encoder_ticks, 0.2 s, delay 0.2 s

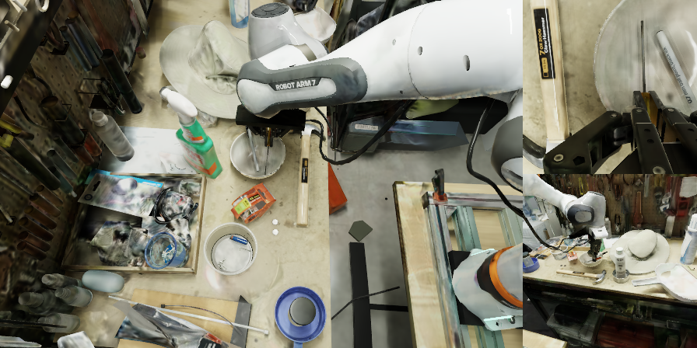R joints -12 27 -23 -105 21 123 47, 530 -303 54, -2 18 -98, 100 -6 -4, 10. Camera 508 162 790, 4 -45 -89, -100 -8 -1
1909,2350,1791,853,2288,3446,2585,10

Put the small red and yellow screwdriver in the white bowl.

1887,2366,1809,870,2317,3453,2559,0
